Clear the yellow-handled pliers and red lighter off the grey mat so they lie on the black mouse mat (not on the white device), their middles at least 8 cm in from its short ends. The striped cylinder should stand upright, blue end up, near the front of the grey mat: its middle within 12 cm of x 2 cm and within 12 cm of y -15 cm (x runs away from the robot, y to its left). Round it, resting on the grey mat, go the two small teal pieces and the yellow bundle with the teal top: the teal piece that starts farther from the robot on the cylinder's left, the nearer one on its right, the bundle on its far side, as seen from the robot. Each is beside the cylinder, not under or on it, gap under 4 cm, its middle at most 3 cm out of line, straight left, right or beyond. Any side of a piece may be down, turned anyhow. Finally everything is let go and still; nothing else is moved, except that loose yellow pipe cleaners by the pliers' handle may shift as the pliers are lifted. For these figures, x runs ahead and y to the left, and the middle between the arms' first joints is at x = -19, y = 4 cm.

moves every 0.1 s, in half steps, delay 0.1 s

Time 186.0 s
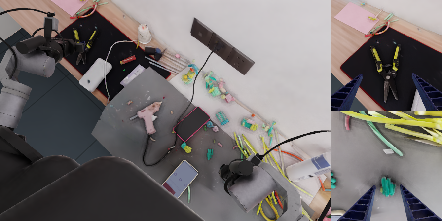C572 R559707248510599509570499429052e581607193 L399686390508562578599501490103e383637272

R498436504
R498440504
R500464503
R501488504
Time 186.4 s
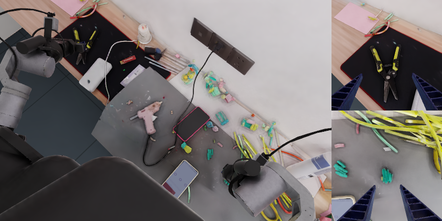C572 R558696248510599509570499429052e583601192 L399686390508562578599501490103e383637272

hold
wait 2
R484502531508480497500e498504520
R442508597523432490500e488512566
R393506639532396485500e478514601
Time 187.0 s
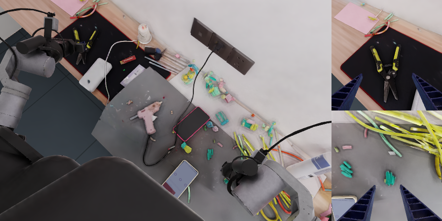C572 R556695254511598516580500440052e582601195 L399686390508562578599501490103e383637272

R402500606524416486500e479506586
R454500539511464494500e489502537
R490502503502494499500
hold
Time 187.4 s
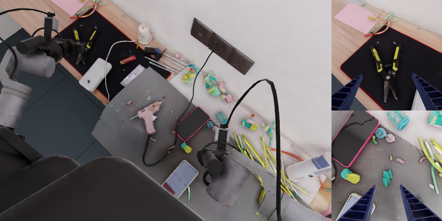C572 R542696271507594534598499481052e579602208 L399686390508562578599501490103e383637272

R496502498
R496502498
R496502498
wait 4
R500516503
R501530504498504501500
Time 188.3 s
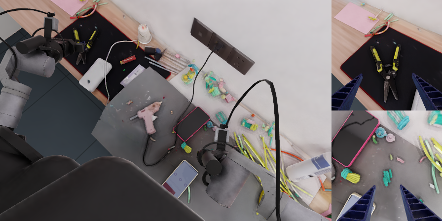C572 R542696271507594534598499481052e579603208 L399686390508562578599501490103e383637272

R502534503
R502530506500504500500
R501522504
R500518503
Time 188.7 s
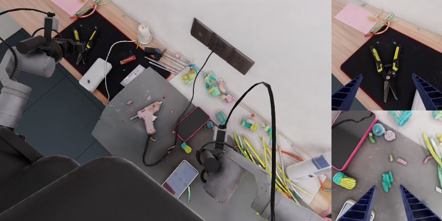C572 R542702272508594533598499479052e577606210 L399686390508562578599501490103e383637272

R502518503
R501516502
R502514503
R501512504
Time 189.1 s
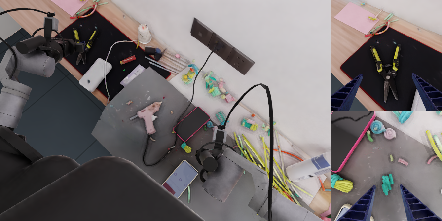C572 R542705273508594533598499478052e577608210 L399686390508562578599501490103e383637272

R500512503
R500512503
R501508502500500500460
R501504502500500500460
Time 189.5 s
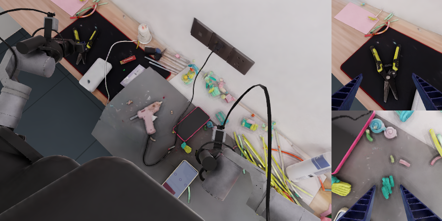C572 R542708273508594533598499478045e576610210 L399686390508562578599501490103e383637272

R500502500501500502464
R500502500500500500480
R502500499500500500480
R502500499500500500480
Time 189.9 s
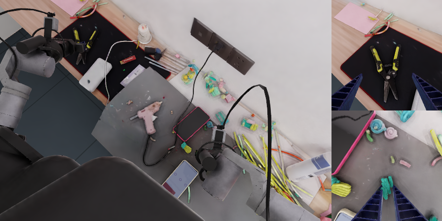C572 R542708273508594534598499479022e576609210 L399686390508562578599501490103e383637272

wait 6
R498476491
R497452480
R493460472
R489480460
R490510462
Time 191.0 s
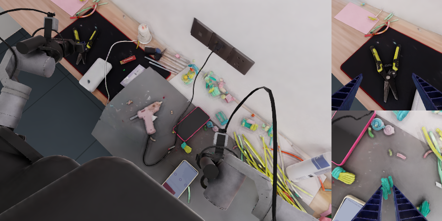C572 R541702268508594534598499478022e578607207 L399686390508562578599501490103e383637272

R493532475
R494532489
R495524497
R497510502500500500528
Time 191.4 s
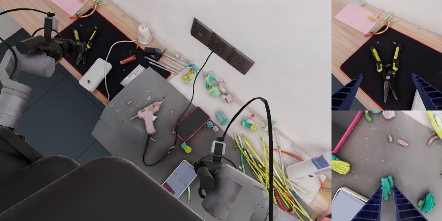C572 R540707263508594533598499479022e578609204 L399686390508562578599501490103e383637272

R497502502500500500528
R498500504500500500521
hold
R498498504
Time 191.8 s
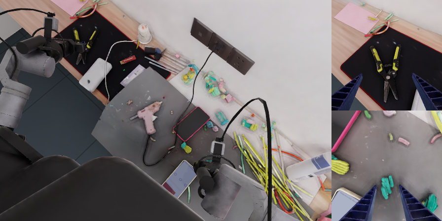C572 R540708263508594533598499478048e578609204 L399686390508562578599501490103e383637272

R498498504
R500498503
R499472498
R498446494
R500436497
R500440497
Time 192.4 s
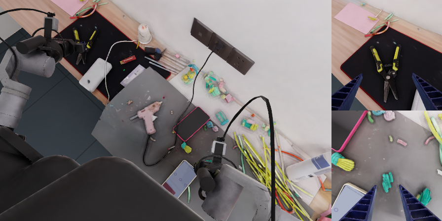C572 R540701262508594532598499479048e579606204 L399686390508562578599501490103e383637272

R500464500
R501488502
hold
hold
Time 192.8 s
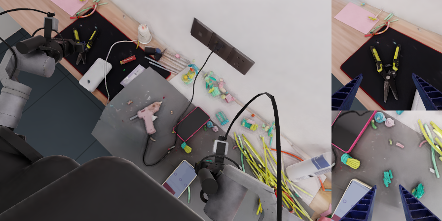C572 R540695261508594533598499479048e580602203 L399686390508562578599501490103e383637272

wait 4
R497500502500498500500e500500500
R491502507500488500500e498500507
R480504516498476501500e497498518
R469506522497468502500e492496529
R464504529496460501500e490496536
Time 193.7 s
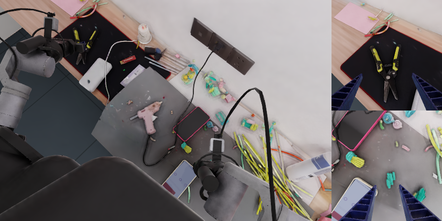C572 R537695264503594533600499491048e580602205 L399686390508562578599501490103e383637272

R459504532497456500500e488496540
R457502536501454502500e487492541
R457500536501454502500e485490540
R462498535503456500500e485490540
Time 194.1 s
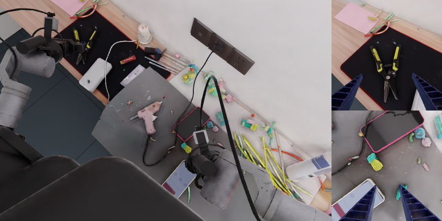C572 R528696270492595531597500525048e578600213 L399686390508562578599501490103e383637272

R462498533503460500500e486490537
R470498526503466500500e486492531
R477498523503476500500e490494523
R487500513502486499500e493496513
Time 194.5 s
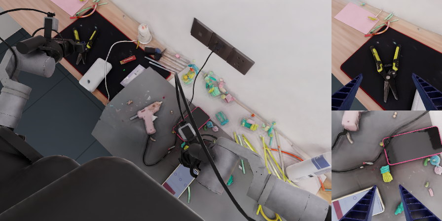C572 R521695277483594529586500551048e575598220 L399686390508562578599501490103e383637272

R492500506e498498507
hold
hold
hold
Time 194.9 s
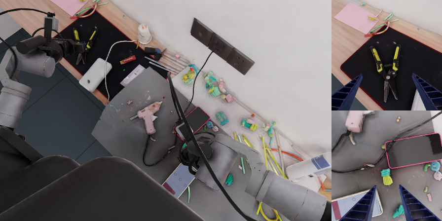C572 R520694278482594529584499555048e574598221 L399686390508562578599501490103e383637272

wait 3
R498516501
R495530504500498500500
R496536501
R497532502
R498524501
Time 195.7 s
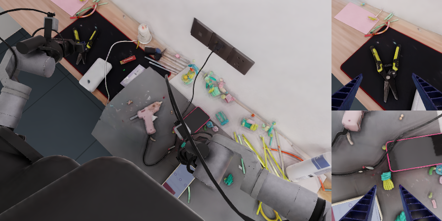C572 R519700279482594529583499556048e573601223 L399686390508562578599501490103e383637272

R499520498
R500518500
R497516500
R498514501
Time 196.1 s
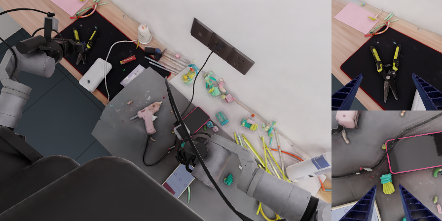C572 R518704279482594529583499556048e572604223 L399686390508562578599501490103e383637272

R499514498
R500514500
R497514500
R499510498498498501460
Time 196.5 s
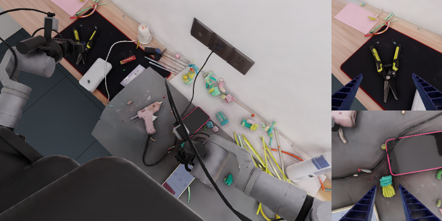C572 R518706280482594529583499556048e571605224 L399686390508562578599501490103e383637272

R500504497498498501460
R502502499500500500467
R500500500500502500486
R500500500500502500487
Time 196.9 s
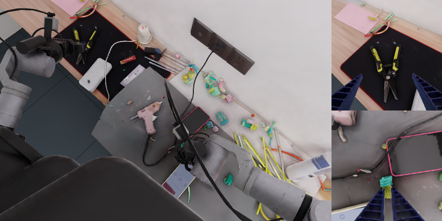C572 R518707280481594528583499556015e571606224 L399686390508562578599501490103e383637272

R500500500500500500487
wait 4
R509476495
R519450492
R550438489
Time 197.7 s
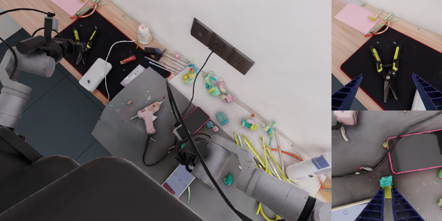C572 R519704278481594528583500556015e572604222 L399686390508562578599501490103e383637272

R569438481
R573460480
R565480482
R540492486
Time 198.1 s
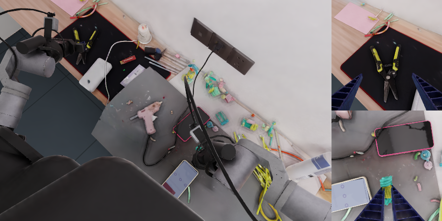C572 R532694274481594528583500556015e579594213 L399686390508562578599501490103e383637272

R540506486
R549516481
R567522475
R564520477
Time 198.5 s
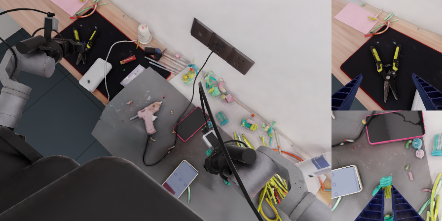C572 R542695271481594528582500557015e582592206 L399686390508562578599501490103e383637272

R561524480
R555528482
R542536485
R530540489
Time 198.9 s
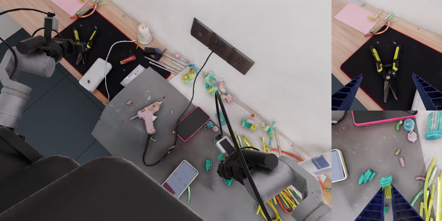C572 R553701267481594528582499557015e583592201 L399686390508562578599501490103e383637272

R514532492
R505524496
R503512500500500500535
R502504499500500500535
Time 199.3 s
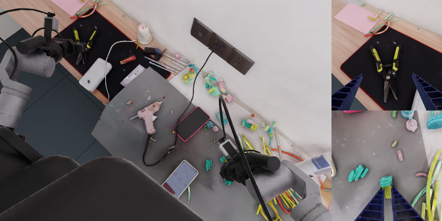C572 R556706266481594528583500556019e582595201 L399686390508562578599501490103e383637272

R500500500500500500525
R500500500500500500506
hold
hold
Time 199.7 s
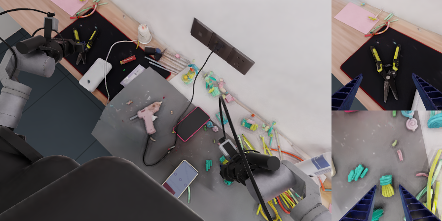C572 R556706266481594528583500556048e583595201 L399686390508562578599501490103e383637272

hold
R503476498
R505452496
R496436511502500499506
R481432528502498499506
R474444538503498500508
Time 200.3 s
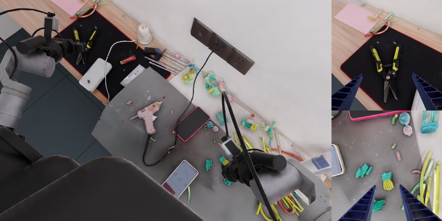C572 R555697266481594528583500556052e583590199 L399686390508562578599501490103e383637272

R474458541503500500506
R480480523
R495492509
hold
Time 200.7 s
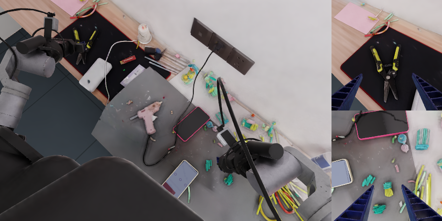C572 R550690272481594529583500556058e583587203 L399686390508562578599501490103e383637272

hold
Re500500503
R502500503497504500500e498500504
R504500505498510501500e499502506
R502500512500514503500e498502504
R504500512498518504500e499504506
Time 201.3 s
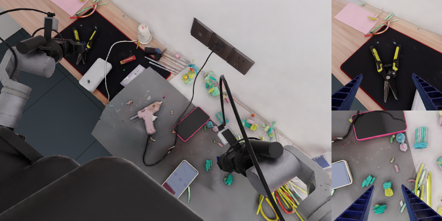C572 R551690273482594529586501552058e583587203 L399686390508562578599501490103e383637272

R504502512497524505500e498506507
R504504512495528507500e498508507
R504504515496530508500e498508507
R506502518496534508500e498508507
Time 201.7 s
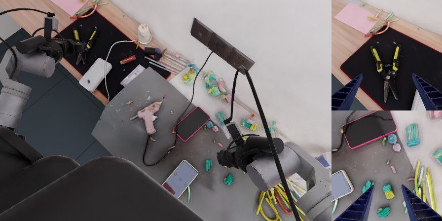C572 R552690275483594530593506535058e582588205 L399686390508562578599501490103e383637272

R506504518495538509500e497508510
R505504519496542511500e496508511
R508504519496544511500e497510510
R507502522494544512500e496512511
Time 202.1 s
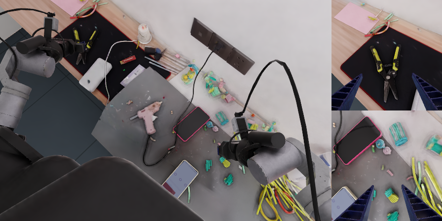C572 R554691279486594532599513506058e582590207 L399686390508562578599501490103e383637272

R506504523493548513500e496512514
R506504523493550513500e496512514
R505504522494552515500e494512512
R506504523494554515500e496512511
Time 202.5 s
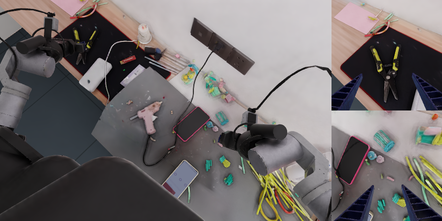C572 R555691284488594532592522469058e581592209 L399686390508562578599501490103e383637272

R506504523494554515500e494514512
R504504525494554518500e494514512
R503504523494556518500e493514513
R505504522492558516500e493514513
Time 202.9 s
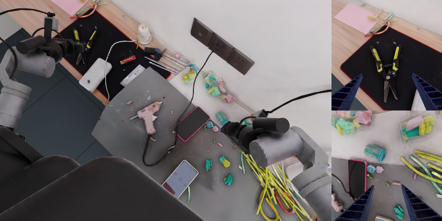C572 R556692289490594533568531434058e579595212 L399686390508562578599501490103e383637272

R503504523492556519500e493514513
R503506523492556519500e493514513
R505506522492556519500e492514512
R502504522492556519500e493514511
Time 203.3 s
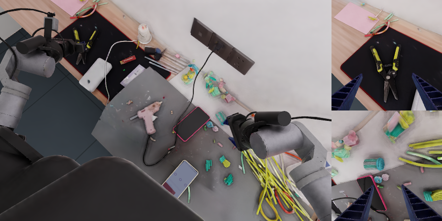C572 R557693294491594532529533410058e578597214 L399686390508562578599501490103e383637272

R503504520492556519500e493512511
R501504520492552519500e493512511
R501506517492552519500e493512511
R499506518492552519500e492512509
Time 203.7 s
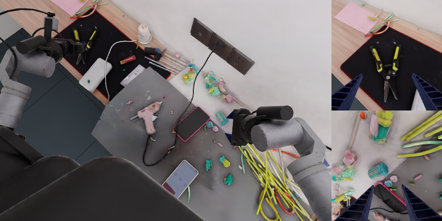C572 R557693298490595530486529405058e576600217 L399686390508562578599501490103e383637272

R500506516494548518500e492512509
R500504516494546518500e493512508
R500504516494544518500e492512509
R498504514492542516500e492510509
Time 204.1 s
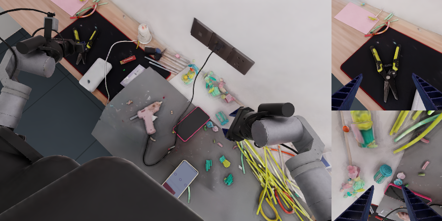C572 R557694302488595530450520416058e575602218 L399686390508562578599501490103e383637272

R500506510492540516500e492510509
R497506510494536515500e493510508
R499504508493532513500e495510507
R497504510494528512500e493508508
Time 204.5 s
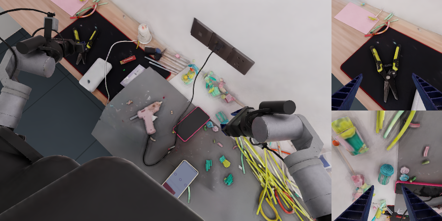C572 R557695304486595529426509433058e574604220 L399686390508562578599501490103e383637272

R499504508496526511500e495506504
R498504504496522508500e497506502
R498502504496516508500e497506502
R497502502498510507500e497504502
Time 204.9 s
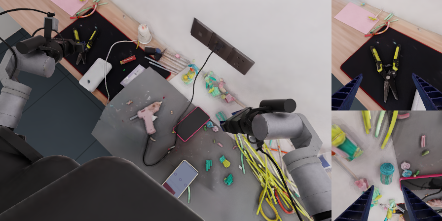C572 R557695305484595528415502447058e573605221 L399686390508562578599501490103e383637272

R498504501498508504500e498502501
Re498502501
hold
hold
